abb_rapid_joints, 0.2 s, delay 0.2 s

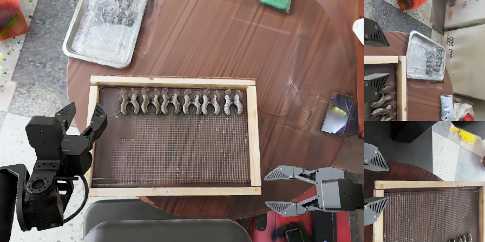R joints 64 -35 -56 -156 -10 20 89, 162 -255 181, 1 56 -83, 100 -2 0, 47. L joints 18 53 -10 -159 83 37 73, 349 164 186, 78 -4 -62, -4 -100 1, 48. Camera 152 1 868, 24 -8 -97, -2 -100 8
T_ROB_R: MoveAbsJ [63.9,-35.0,-56.2,-155.6,-9.9,19.5,88.8], vmax, fine, tool0;
T_ROB_R: g_MoveTo 46.6;
T_ROB_L: MoveAbsJ [17.9,53.3,-9.8,-159.3,82.5,36.9,73.2], vmax, fine, tool0;
T_ROB_L: g_MoveTo 47.9;

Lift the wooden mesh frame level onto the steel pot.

T_ROB_R: MoveAbsJ [64.0,-35.0,-56.4,-155.6,-10.0,19.5,88.8], vmax, fine, tool0;
T_ROB_R: g_MoveTo 47.8;
T_ROB_L: MoveAbsJ [18.2,53.3,-9.2,-159.7,82.5,36.9,73.1], vmax, fine, tool0;
